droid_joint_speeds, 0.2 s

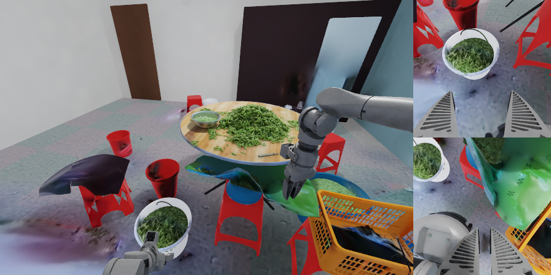R joints 40 -53 -99 -75 131 -79 -38, 513 -310 75, 0 0 -100, 27 -96 0, 23. L joints 67 1 0 -103 1 55 1, 435 249 -223, 50 4 -87, 0 -100 -4, 118. Base. Camera 45 25 624, 87 0 -50, 0 -100 -1

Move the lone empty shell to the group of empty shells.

[0.00, 0.00, 0.00, 0.00, 0.00, 0.00, 0.00, 0.81, 0.00, 0.00, 0.00, 0.00, 0.00, 0.00, 0.00, 0.01, 0.043, -0.024, 0.08]
